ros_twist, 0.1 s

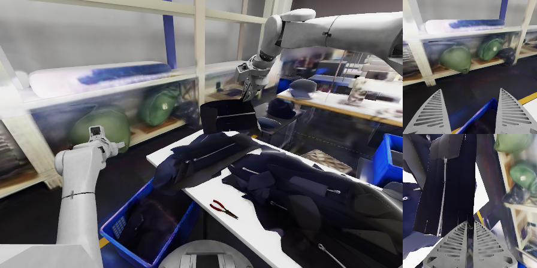R 530 -191 340, 57 8 -82, 78 25 57, 11. L 420 468 137, 82 36 -45, 39 -92 -2, 119. Base. Camera -236 23 582, 87 0 -50, -1 -100 0

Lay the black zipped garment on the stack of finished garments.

right_twist: {linear: {x: 0.000, y: 0.000, z: 0.000}, angular: {x: 0.00, y: 0.00, z: 0.00}}
right_gripper: {position: 0.000}
left_twist: {linear: {x: 0.000, y: 0.000, z: 0.000}, angular: {x: 0.00, y: 0.00, z: 0.00}}
left_gripper: {position: 0.119}
cmd_vel: {linear: {x: 0.012, y: 0.002}, angular: {z: 0.02}}
